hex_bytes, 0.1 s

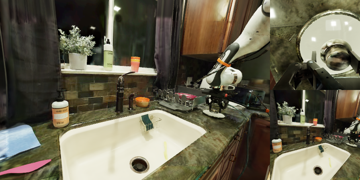R 630 267 778, 15 99 7, -52 2 85, 62. Camera 309, 1 19 98, 100 -7 0

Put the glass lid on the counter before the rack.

7FC8007DE8008008004CE
